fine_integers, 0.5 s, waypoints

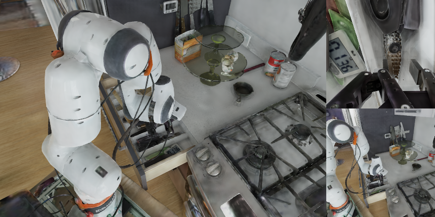R 418 10 -114, 7 -7 -100, 60 80 -1, 35. Camera -89 -359 779, 52 41 -75, 62 -78 0
41849,970,-11402,9688,28963,-674,3499

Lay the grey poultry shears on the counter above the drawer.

41865,750,-12704,9845,28929,-734,3531
